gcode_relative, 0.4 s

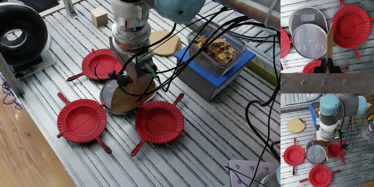R 488 124 193, 0 0 -100, -99 17 0, 3. Camera 141 399 729, 44 -39 -81, -65 -76 2

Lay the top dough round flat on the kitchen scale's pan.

G91 G1 X18.2 Y-2.7 Z-7.6 A0.0 B0.0 C0.0 S0.0
